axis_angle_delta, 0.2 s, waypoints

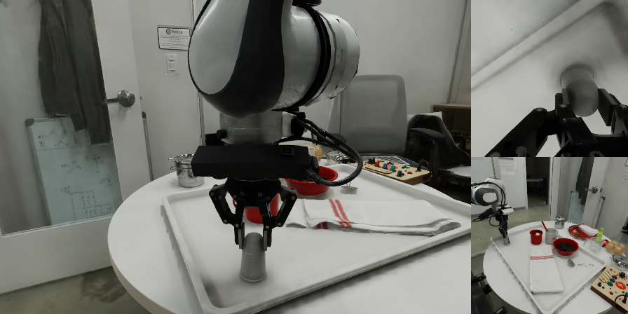R 439 294 71, 1 -1 -100, 64 77 -1, 31. Camera 117 497 310, 85 -46 -26, -48 -87 -3

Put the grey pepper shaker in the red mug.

position: 0.8 -1.3 5.0; rotation: -0.72 -0.69 -0.05 7.8; gripper: 0.0
